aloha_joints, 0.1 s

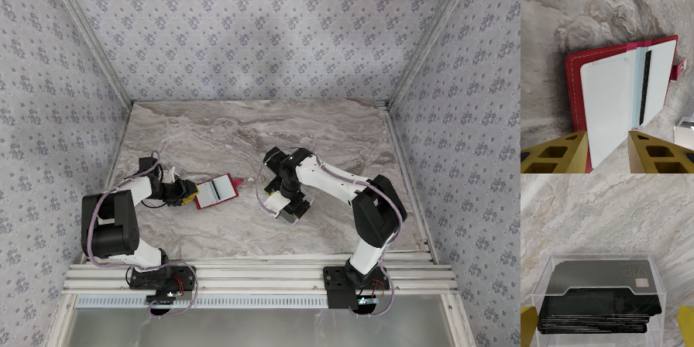R joints 42 100 73 -63 -5 -95, 222 -85 76, -5 7 -100, 68 73 1, 92. L joints 7 88 39 -27 43 -20, 276 232 40, 27 -63 -72, 28 -67 69, 24. Camera -167 -1 955, 50 0 -87, 0 -100 0
[0.126, 1.530, 0.676, -0.473, 0.744, -0.345, 0.26, 0.733, 1.738, 1.269, -1.097, -0.088, -1.661, 0.99]

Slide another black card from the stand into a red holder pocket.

[0.126, 1.530, 0.676, -0.473, 0.743, -0.345, 0.25, 0.733, 1.752, 1.273, -1.099, -0.088, -1.671, 1.00]
